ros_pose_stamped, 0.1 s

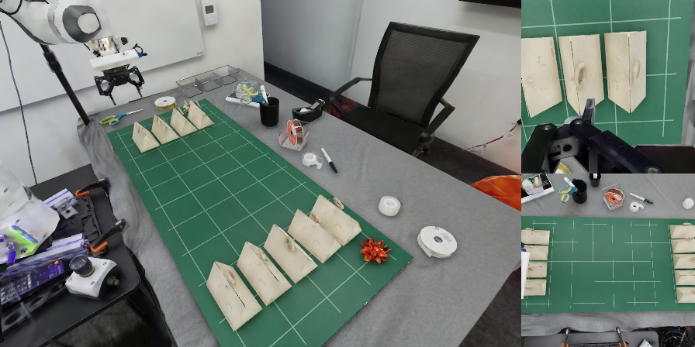R 388 291 195, 1 -2 -100, -100 8 -1, 88. Camera 270 -725 627, 40 62 -68, 81 -59 -5
pose: {position: {x: 0.3883, y: 0.2914, z: 0.1945}, orientation: {x: 0.679, y: -0.734, z: 0.011, w: 0.004}}
gripper: {position: 0.0882}

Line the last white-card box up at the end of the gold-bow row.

pose: {position: {x: 0.3841, y: 0.2916, z: 0.2002}, orientation: {x: 0.685, y: -0.728, z: 0.002, w: 0.002}}
